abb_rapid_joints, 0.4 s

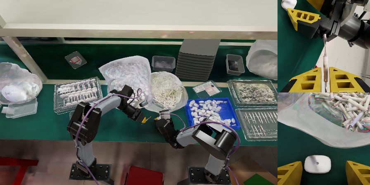R joints 50 106 31 32 33 25, 307 -78 20, 82 14 -56, 18 -98 2, 50. L joints -26 109 71 -47 56 11, 257 34 107, -32 -77 -56, -47 -38 79, 5. Camera -115 44 965, 54 2 -84, 3 -100 -1
T_ROB_R: MoveAbsJ [50.5,105.7,31.5,32.5,32.8,24.7], vmax, fine, tool0;
T_ROB_R: g_MoveTo 49.7;
T_ROB_L: MoveAbsJ [-26.0,109.2,71.4,-47.1,55.6,10.9], vmax, fine, tool0;
T_ROB_L: g_MoveTo 5.0;

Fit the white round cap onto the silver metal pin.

T_ROB_R: MoveAbsJ [52.0,108.9,32.0,35.3,35.6,27.1], vmax, fine, tool0;
T_ROB_R: g_MoveTo 50.1;
T_ROB_L: g_MoveTo 0.0;
